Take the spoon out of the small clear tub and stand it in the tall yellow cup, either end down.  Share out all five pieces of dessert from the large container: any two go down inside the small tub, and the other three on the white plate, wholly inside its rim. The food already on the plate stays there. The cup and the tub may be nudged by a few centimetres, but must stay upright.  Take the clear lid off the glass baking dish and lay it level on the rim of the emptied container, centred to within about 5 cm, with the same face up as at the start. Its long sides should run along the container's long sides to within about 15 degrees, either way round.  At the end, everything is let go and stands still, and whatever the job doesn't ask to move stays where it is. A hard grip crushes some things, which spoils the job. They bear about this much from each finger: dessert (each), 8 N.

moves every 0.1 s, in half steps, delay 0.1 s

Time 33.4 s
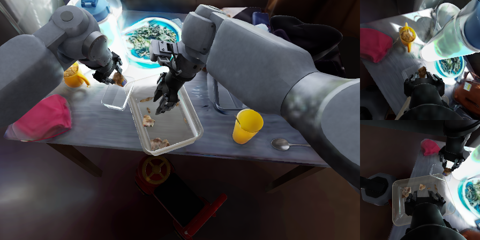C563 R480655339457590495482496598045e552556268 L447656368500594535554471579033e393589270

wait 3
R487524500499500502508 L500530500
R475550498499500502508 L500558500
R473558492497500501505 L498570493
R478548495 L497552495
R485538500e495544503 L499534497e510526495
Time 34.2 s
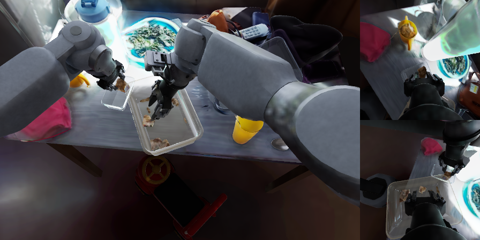C563 R475664338456589495482496598052e549562269 L447666368501594535554470579033e394593270

R488534498e499542502 L498526499e510524495
R484524497 L501524496
R495514503 L500514500
R494512500 L500504500
R496512501
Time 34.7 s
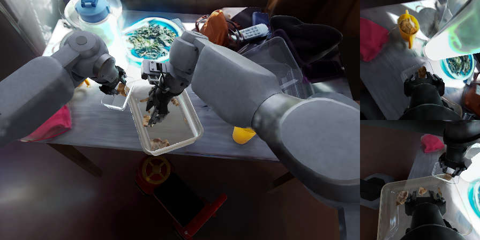C563 R472670338456590495482497598052e547569270 L447671368500594535554470579033e396597269

R494514498
R494514498e503526499
R494514498e503528499
R490512497
R499506502
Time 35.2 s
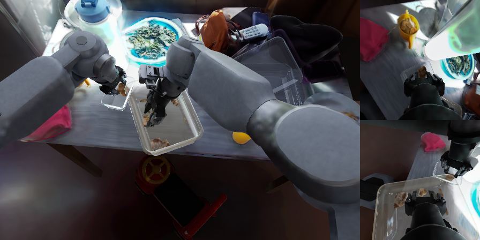C563 R471674338456590495481496598052e547573270 L447671368501594535554470579033e396597269

hold
hold
hold
hold
R500500500500502500479 L500500500500498500507
R500500500500502500479 L500500500500498500507
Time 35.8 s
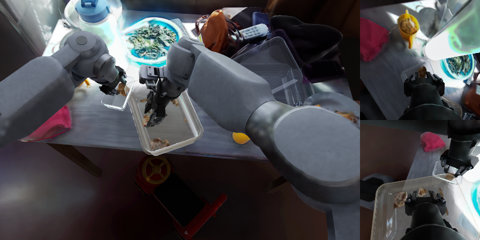C563 R471674338456590495482496598050e546574270 L447671368500594535554471579033e396597269

R499500497500500500485 L500500500500500500505
R500500500500500500495
hold
hold
R500500500500500500505
R500500500498500499505
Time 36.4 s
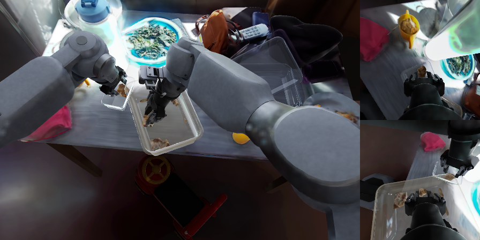C563 R470675338456590495482496598033e546574270 L447671368500594535554471579039e396597269

hold
hold
hold
hold
R501500498500500500492
R500500500500500500492
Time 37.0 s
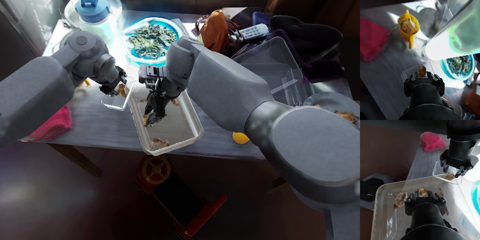C563 R470674338456590495482497598036e546574270 L447671368500594535554471579039e396597269

R500500500500500500494
hold
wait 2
R515472500500502500508
R527446502
R523450505
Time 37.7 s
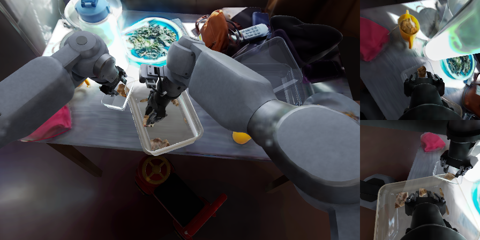C563 R472672338456590494483498598033e548572270 L447671368500594535554471579039e396597269

R518450504503504499500
R521444498501508498500
R531426508501510498500e546474487
R519450506e532492491
R516452503501506503500
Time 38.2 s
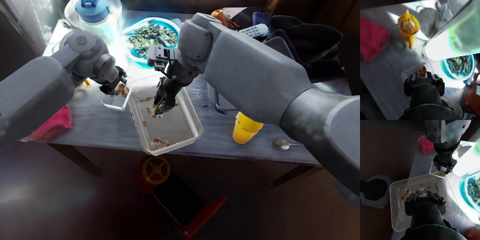C563 R480658339458591498489497599033e556564268 L447671368500594535554471579039e396597269

R531448501500508500500
R544432508500512500500
R528452505500508500500
R534468505502506501500
R553472504500508500500
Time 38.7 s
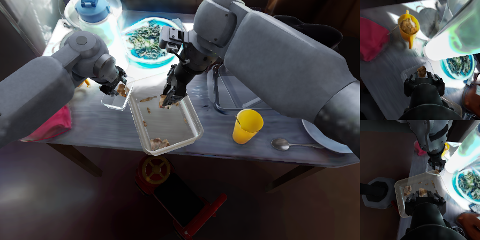C563 R487647340458591500496498600033e564559264 L447671368500594535554471579039e396597269

R570466512501512498500
R548476509501510498500
R547484504500508500500
R560484504500508500500
R574480511503512499500
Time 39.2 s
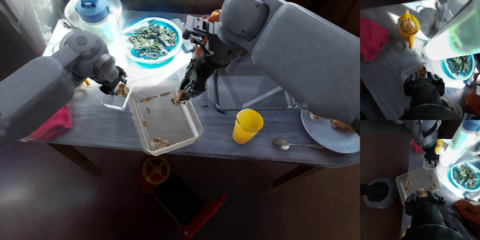C563 R501642342459591504505498600033e572556261 L447671368500594535554471579039e396597269

R550484507503508499500
R549486505500506500500
R561484507500508500500
R577480514501512498500
R555484511501510498500
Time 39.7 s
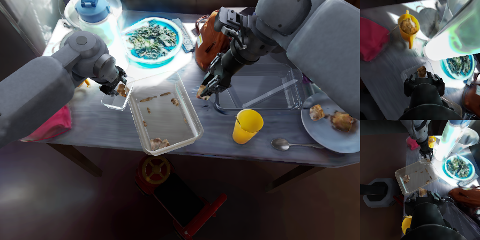C563 R516638343459591507512498599033e579554256 L447671368500594535554471579039e396597269

R552486508503508499500
R565488506500510500500
R580486506500512500500
R555488507503510499500
R553492504503510499500
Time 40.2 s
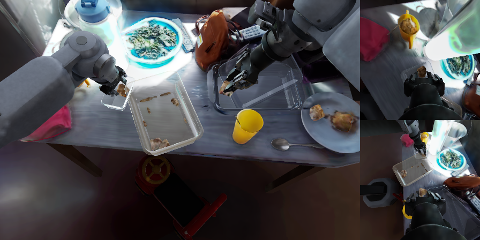C563 R533635345461591511522497597033e585553251 L447671368500594535554471579039e396597269

R561494500500510500500
R578496499500512500500
R558494502501508498500
R555498499501508498500
R562500496502510501500
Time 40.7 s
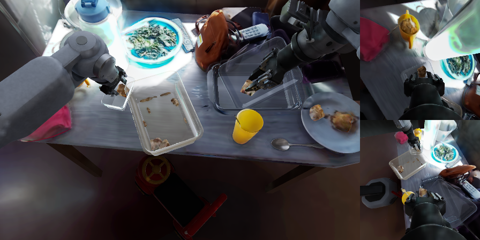C563 R547635345462591514529498596033e590553246 L447671368500594535554471579039e396597269

R582504494502514501500
R558502495500508500500e516492482
R552506493500508500500e514494483
R562508490503510499500
R578512487502512501500
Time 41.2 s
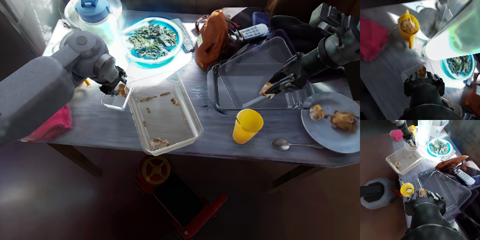C563 R563637343463591518538497592033e595553241 L447671368500594535554471579039e396597269

R552508489500508500500
R549512490500508500500
R559518485500510500500
R576524480500514500500
R555516486500510500500
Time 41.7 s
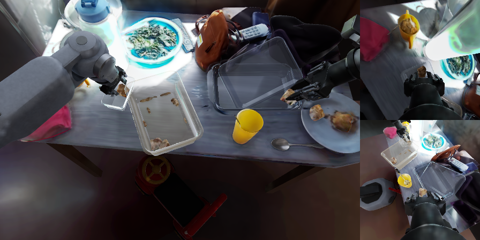C563 R576640340464591521545497589033e600555236 L447671368500594535554471579039e396597269

R550516487500508500500
R559518485502508501500
R576524480502512501500
R555518486500510500500
R548522488500508500500
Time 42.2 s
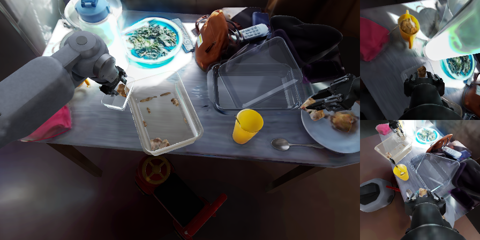C563 R591644336466591525552497585033e604557231 L447671368500594535554471579039e396597269

R554528490502510501500
R568534484500514500500
R550524488499510502500
R535526494499506502500
R528530496500506500500
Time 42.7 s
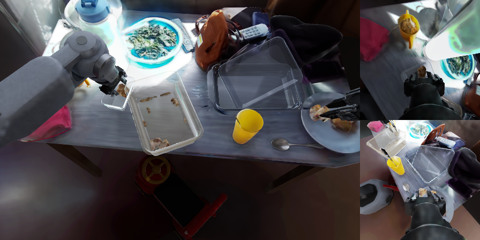C563 R603651333467590527559497581033e606561228 L447671368500594535554471579039e396597269

R523530499500506500500
R518522502502506501500
R518518502
R513512500
R513510500500504500500
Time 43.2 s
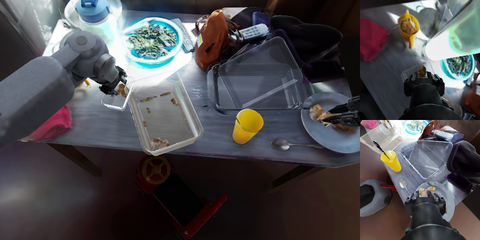C563 R608657333468590529562497578033e606564229 L447671368500594535554471579039e396597269

R510510501
R508510502502504501500
R510510503
R506506500
R504502499
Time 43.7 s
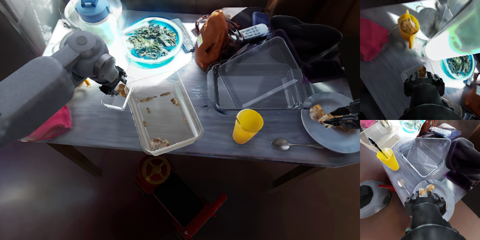C563 R611660333468590530564497577032e606565229 L447671368500594535554471579039e395597269

hold
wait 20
L500470494499506502500
L500442485501514504500
L501438492501514503500
L504446495501522503500
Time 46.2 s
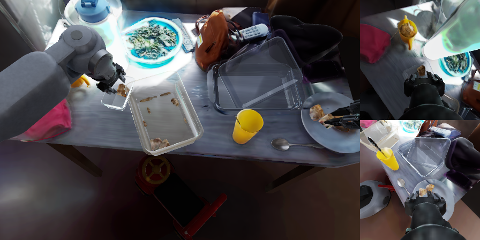C563 R611660333468590531564497577032e606565229 L447665366501594535559472576039e393594269

L501446496501534504500
L504444493502538507500
L508452488502536507500
L520462475504538508500
L522466471505538506500
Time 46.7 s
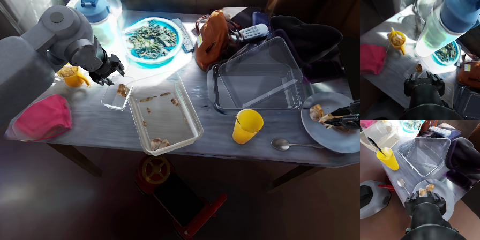C563 R611660333468590531564497577032e606565229 L450652364507594535580474554039e389589268

L528472465505538506500
L533476462506538506500
L536478459506540506500
L534478458506540506500
L532478460507538504500
